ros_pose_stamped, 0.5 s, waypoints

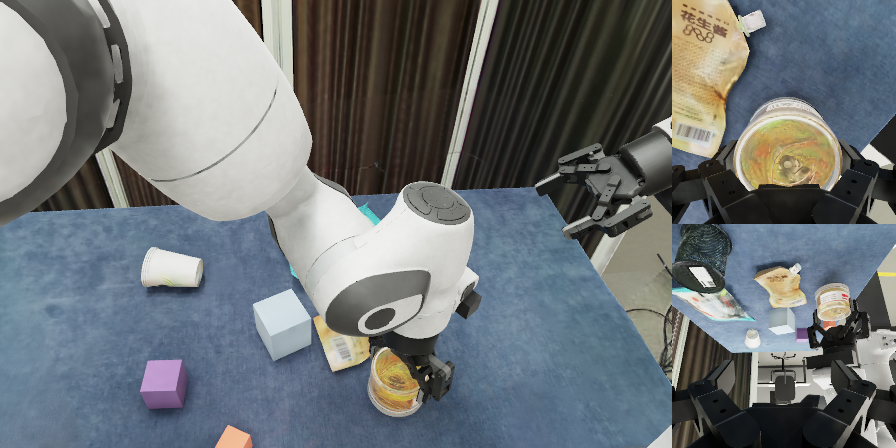R 459 -340 262, -6 83 -55, -100 -7 1, 85. L 317 -125 76, 1 0 -100, -76 -65 -1, 81. Camera -57 -3 722, 73 -5 -68, -4 -100 3
right_pose: {position: {x: 0.4588, y: -0.3399, z: 0.2622}, orientation: {x: -0.641, y: 0.605, z: 0.349, w: 0.318}}
right_gripper: {position: 0.0849}
left_pose: {position: {x: 0.3165, y: -0.1254, z: 0.0758}, orientation: {x: -0.908, y: 0.419, z: -0.006, w: 0.001}}
left_gripper: {position: 0.0805}

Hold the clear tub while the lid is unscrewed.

right_pose: {position: {x: 0.4588, y: -0.3399, z: 0.2622}, orientation: {x: -0.641, y: 0.605, z: 0.349, w: 0.319}}
left_pose: {position: {x: 0.3426, y: -0.0538, z: 0.1338}, orientation: {x: -0.870, y: 0.405, z: -0.139, w: -0.243}}
left_gripper: {position: 0.0405}
